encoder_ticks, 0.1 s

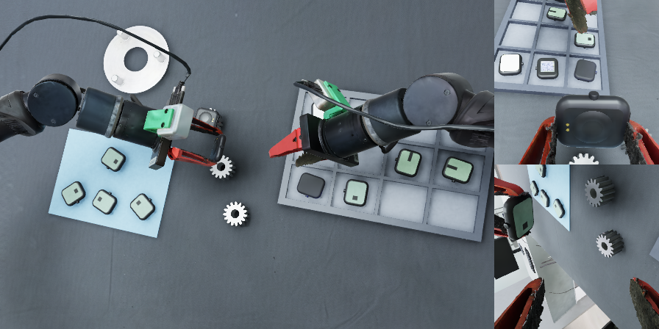R joints 23 134 -84 40 -50 25, 416 -131 147, -16 81 -56, -9 -58 -81, 53. L joints -24 154 -94 -35 47 61, 437 -8 145, -22 -80 -56, -98 19 11, 43. Camera 298 -215 852, 15 21 -97, 0 -98 -21
2305,3573,1092,2505,1482,2333,53,1777,3805,977,1646,2577,2741,43

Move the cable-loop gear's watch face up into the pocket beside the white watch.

2263,3578,1064,2754,1567,2091,54,1834,3751,982,1378,2480,3014,30
